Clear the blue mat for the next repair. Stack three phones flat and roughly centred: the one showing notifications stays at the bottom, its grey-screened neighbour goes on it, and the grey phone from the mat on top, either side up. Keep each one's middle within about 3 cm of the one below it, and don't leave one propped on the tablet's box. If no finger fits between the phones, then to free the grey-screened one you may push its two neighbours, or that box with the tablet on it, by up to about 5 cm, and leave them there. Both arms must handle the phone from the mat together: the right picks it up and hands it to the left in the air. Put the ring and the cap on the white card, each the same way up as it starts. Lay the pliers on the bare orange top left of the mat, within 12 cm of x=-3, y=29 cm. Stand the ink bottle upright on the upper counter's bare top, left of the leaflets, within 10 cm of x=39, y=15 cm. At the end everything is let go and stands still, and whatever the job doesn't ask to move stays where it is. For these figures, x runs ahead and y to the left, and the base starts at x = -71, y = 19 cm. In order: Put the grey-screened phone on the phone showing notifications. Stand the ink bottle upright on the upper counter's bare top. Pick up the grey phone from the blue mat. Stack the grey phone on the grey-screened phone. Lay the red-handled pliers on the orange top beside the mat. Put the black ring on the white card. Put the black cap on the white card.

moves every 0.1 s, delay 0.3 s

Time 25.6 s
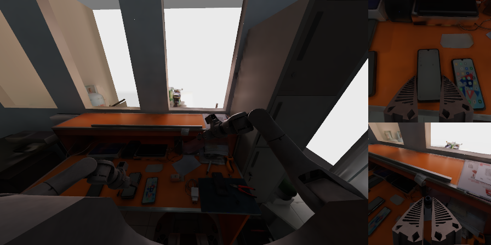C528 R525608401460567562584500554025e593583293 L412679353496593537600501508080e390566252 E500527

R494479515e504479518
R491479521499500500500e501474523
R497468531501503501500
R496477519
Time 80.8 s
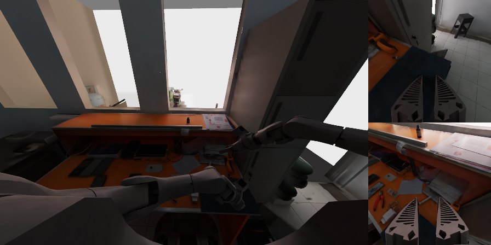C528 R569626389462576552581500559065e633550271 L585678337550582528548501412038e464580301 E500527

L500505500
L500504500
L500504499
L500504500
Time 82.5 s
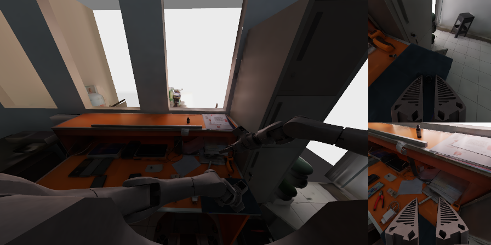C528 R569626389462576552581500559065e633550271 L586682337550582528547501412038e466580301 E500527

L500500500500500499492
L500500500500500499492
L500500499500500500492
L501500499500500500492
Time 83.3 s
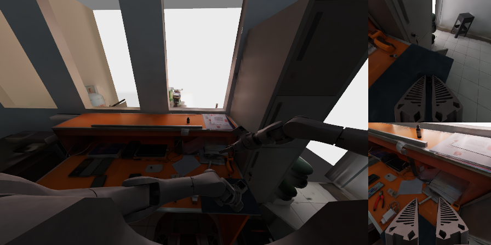C528 R569626389462576552581500559065e633550271 L586682337551581528547501412017e466580301 E500527

L500500500500500500506
hold
hold
hold
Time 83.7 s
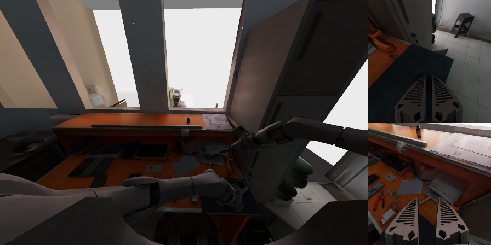C528 R569626389462576552581500559065e633550271 L586682337551581528547501412017e464580301 E500527

L497485501
L495469502
L481464511500496500500
L468467516500493500500
L462485515500492501500
L463498513500492501500
L465502512499492500500
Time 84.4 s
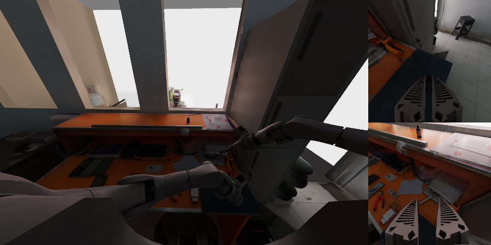C528 R569626389462576552581500559065e633550271 L579668341550581531552501415017e458581301 E500527

L465502513499492500500
L464503514500492501500
L465503513500492501500
L465503513499492500500
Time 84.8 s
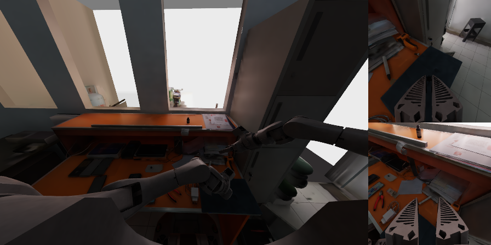C528 R569626389462576552581500559065e633550271 L566667347546581537562501421017e448584298 E500527

L464503513499492500500
L464502514500491500500
L466501514500491500500
L466502513499492500500
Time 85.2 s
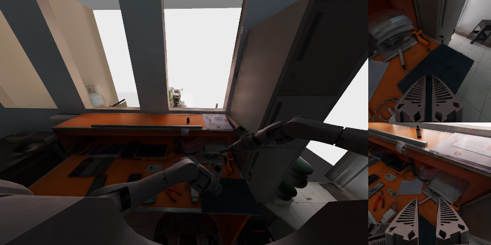C528 R569626389462576552581500559065e633550271 L552667353541581541570501429017e439586294 E500527

L466502514499492500500
L465501514500492500500
L465501514500492500500
L465502514500491500500
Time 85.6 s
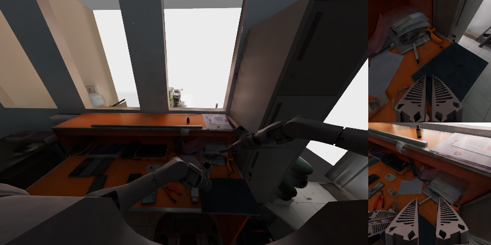C528 R569626389462576552581500559065e633550271 L538667359536581546578501438017e432587290 E500527

L466501514500491500500
L466501513499492500500
L466501514499492500500
L465501515500492500500
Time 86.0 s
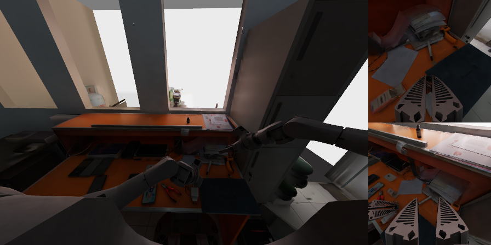C528 R569626389462576552581500559065e633550271 L524667365530581550585501448017e426586286 E500527

L465501514500492500500e492504486
L466501514500491501500e494505486
L470503510499492500500
L468502513499492500500
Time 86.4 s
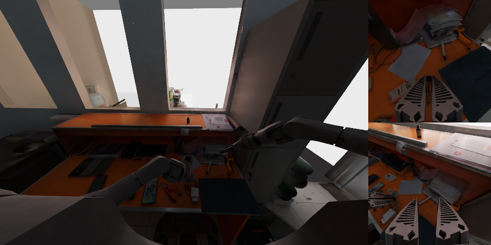C528 R569626389462576552581500559065e633550271 L510667372524581553591501458017e421586283 E500527

L465502514500492500500
L465501514500492500500e495503490
L464502514500491500500e498504490
L468504511499492500500
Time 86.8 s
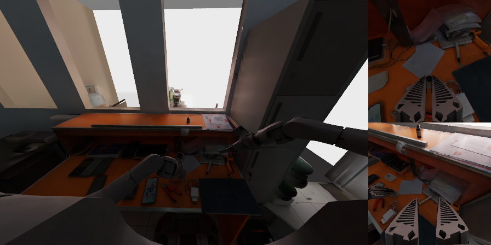C528 R569626389462576552581500559065e633550271 L497667377518581555595501469017e418586279 E500527

L468502513499492500500
L466500515500491500500
L465500515500491500500
L465502514500492500500
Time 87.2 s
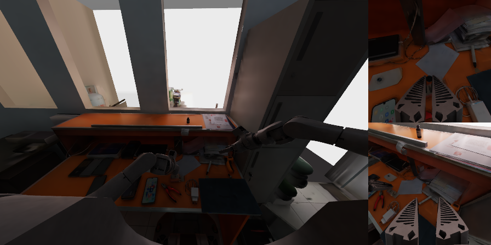C528 R569626389462576552581500559065e633550271 L483667383511582557598500480017e416586276 E500527

L465502515500492501500e502503496
L466501515500492500500e505505497
L472508512499494499500
L471512512499495500500
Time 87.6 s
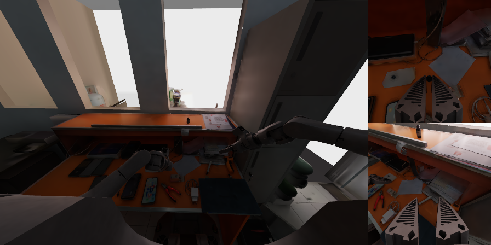C528 R569626389462576552581500559065e633550271 L468667389503581558600501493017e415586276 E500527

L470509514500495501500
L477505511501497501500
L483506509
L484508508
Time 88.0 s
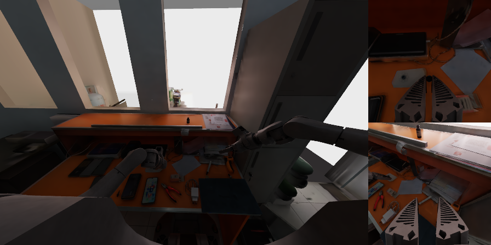C528 R569626389462576552581500559065e633550271 L458672393500582557600500500017e415586276 E500527

L486508507
L488507506
L491505505
L492503505
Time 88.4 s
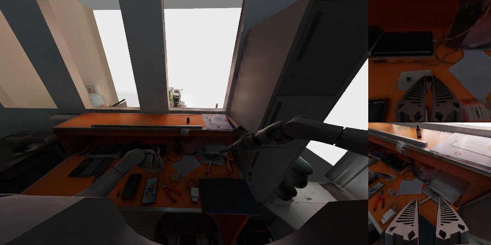C528 R569626389462576552581500559065e633550271 L453675396499582557600500501017e413584277 E500527

L493503505
L493503504e502501500
L493502504e502502499
L495504502
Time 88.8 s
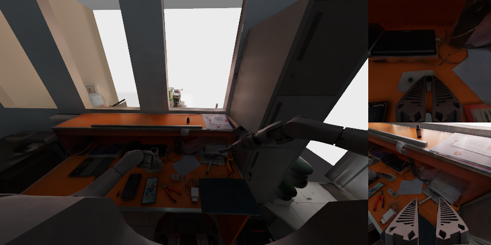C528 R569626389462576552581500559065e633550271 L450677397499582557600500501017e413584277 E500527

L496503501
L497501501
L498499502
L498499502
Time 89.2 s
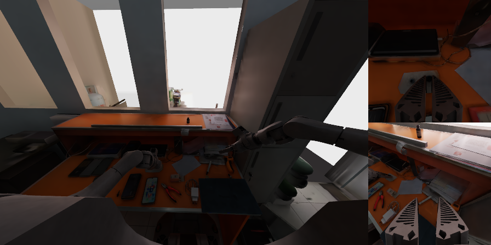C528 R569626389462576552581500559065e633550271 L449679397499582557600501501017e413584278 E500527

L498499502
L498499502
L499499501
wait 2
L498503501
